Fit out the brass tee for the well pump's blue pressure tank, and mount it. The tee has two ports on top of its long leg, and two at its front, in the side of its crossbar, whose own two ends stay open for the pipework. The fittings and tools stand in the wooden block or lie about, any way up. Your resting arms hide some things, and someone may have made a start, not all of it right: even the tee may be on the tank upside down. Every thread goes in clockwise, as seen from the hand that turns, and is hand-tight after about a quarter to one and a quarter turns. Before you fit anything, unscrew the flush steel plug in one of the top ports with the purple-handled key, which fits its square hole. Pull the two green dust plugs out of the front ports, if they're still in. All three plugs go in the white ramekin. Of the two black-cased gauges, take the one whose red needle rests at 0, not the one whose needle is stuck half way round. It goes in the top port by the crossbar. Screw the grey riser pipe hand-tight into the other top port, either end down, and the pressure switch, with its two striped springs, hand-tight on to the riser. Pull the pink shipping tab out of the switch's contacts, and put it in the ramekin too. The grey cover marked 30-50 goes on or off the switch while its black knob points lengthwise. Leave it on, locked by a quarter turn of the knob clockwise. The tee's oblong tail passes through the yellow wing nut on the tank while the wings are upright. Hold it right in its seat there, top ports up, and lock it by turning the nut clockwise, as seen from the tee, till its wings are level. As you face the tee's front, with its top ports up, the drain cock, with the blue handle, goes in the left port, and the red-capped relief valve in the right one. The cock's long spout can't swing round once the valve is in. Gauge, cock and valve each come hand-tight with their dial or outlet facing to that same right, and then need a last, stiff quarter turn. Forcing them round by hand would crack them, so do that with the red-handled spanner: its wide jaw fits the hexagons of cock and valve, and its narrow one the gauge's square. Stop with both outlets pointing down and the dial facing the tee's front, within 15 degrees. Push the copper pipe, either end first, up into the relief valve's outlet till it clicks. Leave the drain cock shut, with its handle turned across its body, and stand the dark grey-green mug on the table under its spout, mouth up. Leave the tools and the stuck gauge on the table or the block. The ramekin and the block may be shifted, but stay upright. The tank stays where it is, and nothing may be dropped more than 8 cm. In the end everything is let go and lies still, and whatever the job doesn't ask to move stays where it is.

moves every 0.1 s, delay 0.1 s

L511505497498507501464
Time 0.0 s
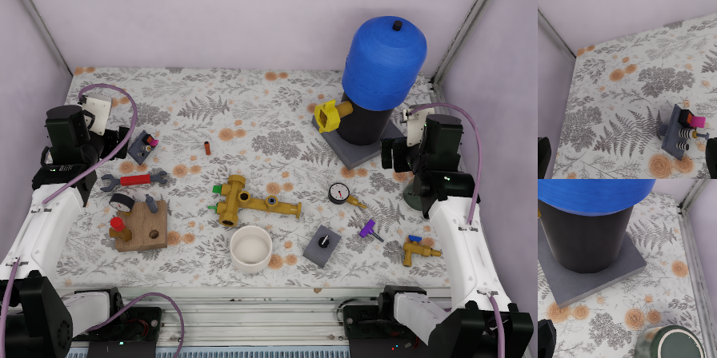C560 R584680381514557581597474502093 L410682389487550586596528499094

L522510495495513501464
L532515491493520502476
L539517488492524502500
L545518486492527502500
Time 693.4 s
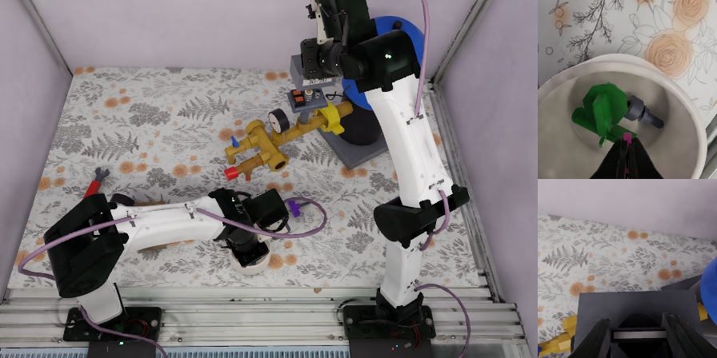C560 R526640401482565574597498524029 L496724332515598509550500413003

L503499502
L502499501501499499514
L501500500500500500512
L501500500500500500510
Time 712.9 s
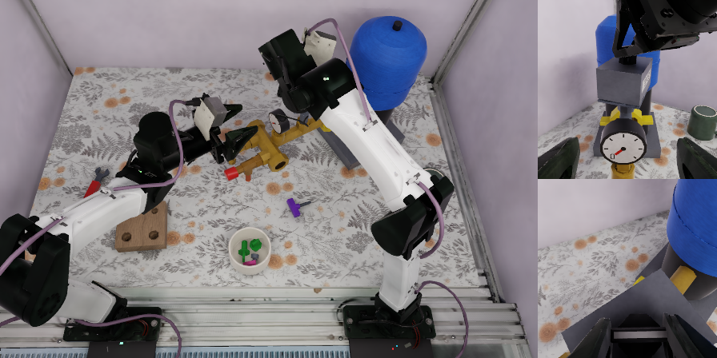C560 R527656400524560576595501470030 L493661380584499554554499416060

R498504499499506500490
R498504499500504500490
R498504499499503500490
R498504499
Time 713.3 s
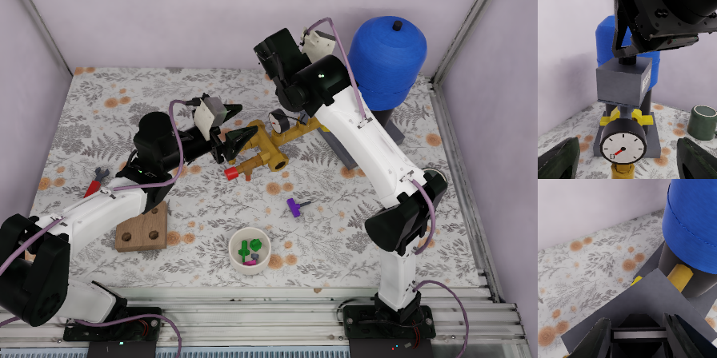C560 R527656400527560575594500466030 L493661380584499554554499416060

R498504499
R498504499
R498504499
R498504499
R498504499
R498504499
R498504499
R498504499
R498504499
R501502500
R504501502500501500490
R503501502
R503501502
R503501502500501500523
R503501502500501500523
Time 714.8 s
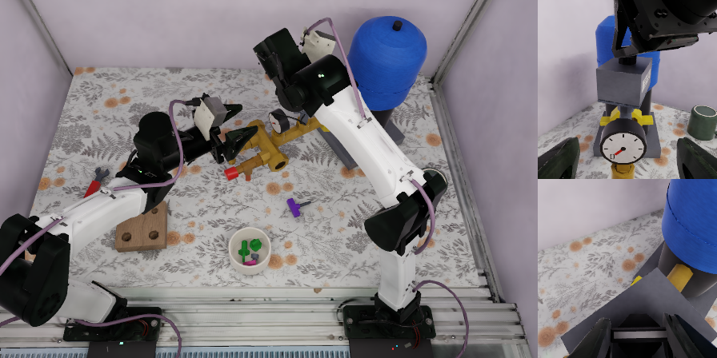C560 R527656400527560575594500466030 L493661380584499554554499416060

R503501502500501500522
R496492503503500503500
R494493501503499503500
R494493501503499503500
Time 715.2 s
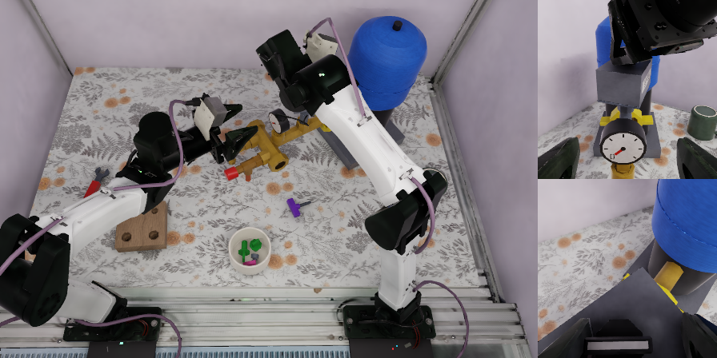C560 R530658400530562573593496464051 L493661380584499554554499416060

R494493501503499503500
R493491498502499502500
R492489494501498501500
R486481497503495503500
R480474499506491505500
R478472500507485506500
R479475501506480506500
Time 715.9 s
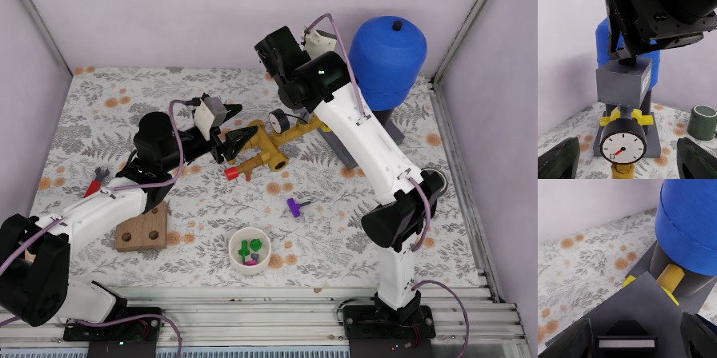C560 R528656400529561574594496467051 L493661380584499554554499416060

R484479497505474505500
R490478492505470504500
R493475491506468505500
R494471494508467506500
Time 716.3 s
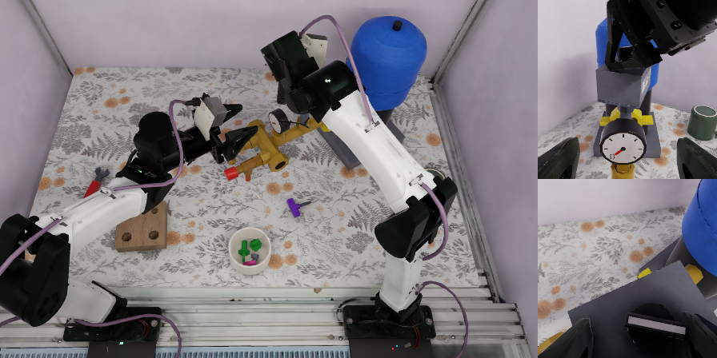C560 R525658399514564576599493487051 L493661380584499554554499416060

R491474496508466506500
R487479495507465505500
R486481494506464505500
R485480493507464505500
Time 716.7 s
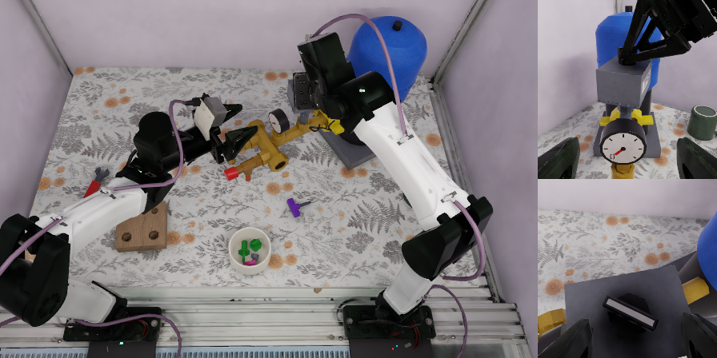C560 R528657398493564576599494514051 L493661380584499554554499416060

R487479492507464505500
R487478490508463506500
R487477489508463506500
R488478488507463506500
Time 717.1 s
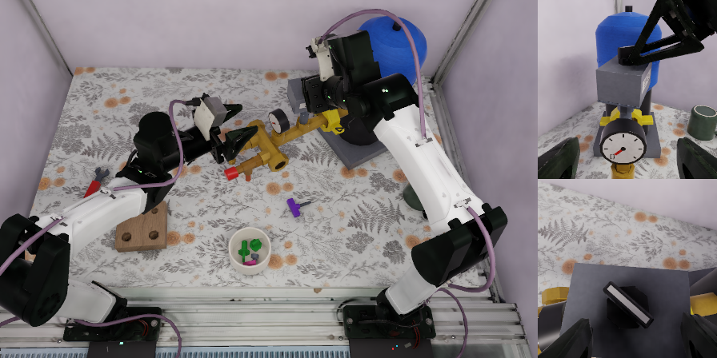C560 R529657398473566571592495539051 L493661380584499554554499416060

R488478487507463506500
R488479485506463506500
R489479484505463506500
R488479485505463507500
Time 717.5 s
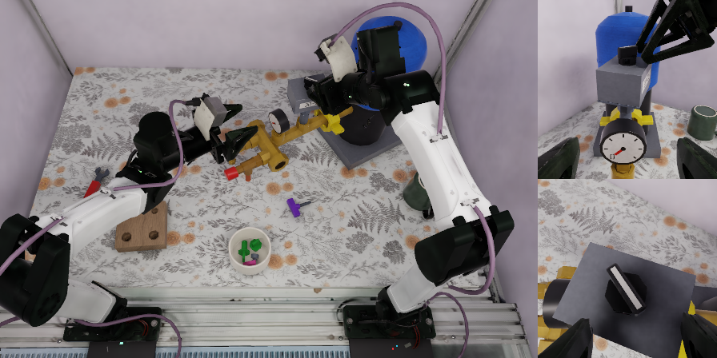C560 R531657397454565560578497563051 L493661380584499554554499416060

R488482485503463507500
R490486483501463507500
R490484486502465508500
R492481488503467508500
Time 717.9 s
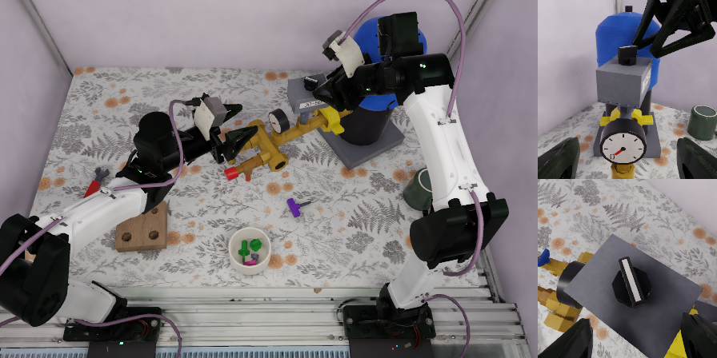C560 R532656397439565545558499581051 L493661380584499554554499416060

R490481487503475508500
R490480489504481508500
R489482488504486508500
R491479493505489508500
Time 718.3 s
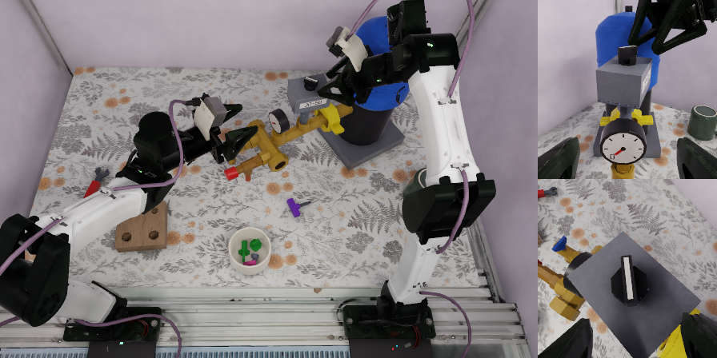C560 R532655398431564532542500591051 L493661380584499554554499416060

R492479498506491508500
R493480501506492508500
R494481501506492508500
R493481498505493507500
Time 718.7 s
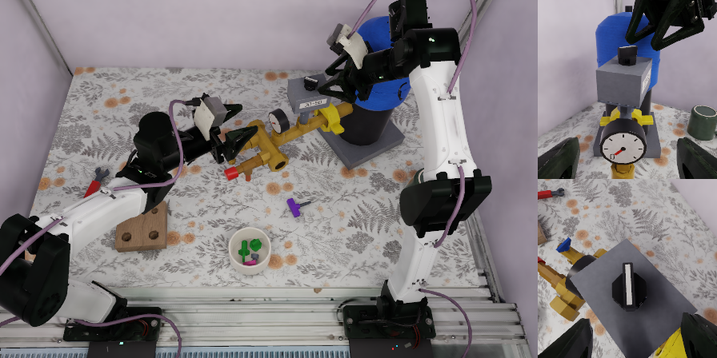C560 R532654399428563531538498593051 L493661380584499554554499416060

R492481496504494507500
R491482493503494507500
R491483492503495507500
R491483493503495507500
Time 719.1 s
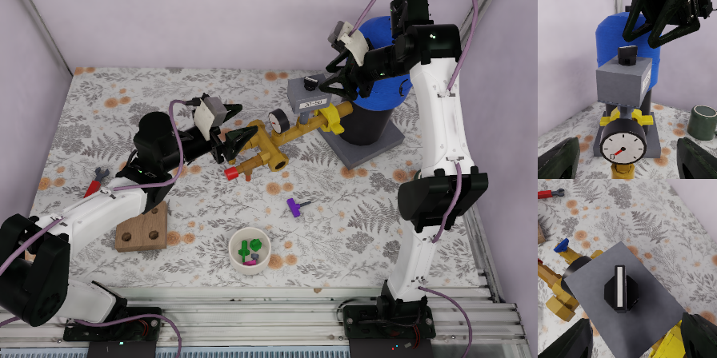C560 R532653400428562530536497593051 L493661380584499554554499416060

R491484493503495507500
R492485494503496507500
R494487495503497505500
R496489496503498504500
